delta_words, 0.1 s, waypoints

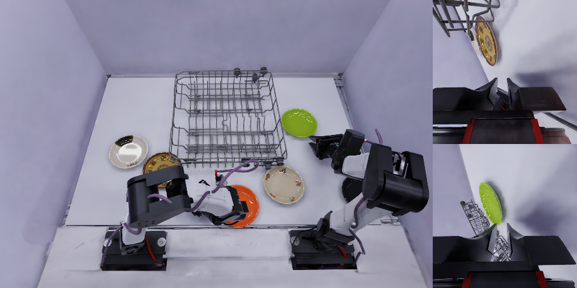R 393 817 493, -1 60 80, 15 79 -59, 26. L -111 814 259, -53 58 61, 48 81 -35, 25. Camera 858, 1 86 50, 100 -1 0

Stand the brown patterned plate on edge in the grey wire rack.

R right 0 tipaway 0 close 1 L left 1 up 4 tipnear 1 cw 4 open 1
